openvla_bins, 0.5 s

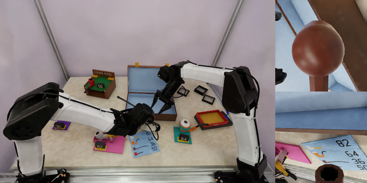R 93 92 692, -51 81 28, 84 54 -1, 43. L 24 105 683, 27 -17 95, -50 82 29, 7. Camera 638, 1 -76 -65

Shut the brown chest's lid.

129 126 128 128 128 128 123 128 128 128 128 128 128 0
